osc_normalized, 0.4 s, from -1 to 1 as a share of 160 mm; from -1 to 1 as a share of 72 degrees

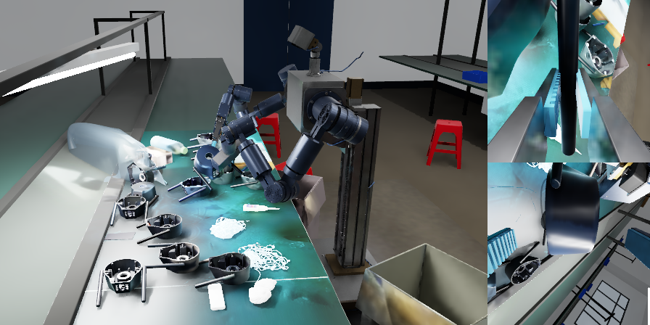R 418 -40 296, 31 75 -58, -11 63 77, 92. L 351 33 221, -9 -76 -65, -75 -37 55, 12. Camera 490 1835 884, -10 -93 -34, -99 11 0

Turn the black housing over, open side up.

[0.137, 0.296, -0.188, 0.012, 0.006, 0.001, -0.99, 0.000, 0.000, 0.000, 0.000, 0.000, 0.000, 1.00]
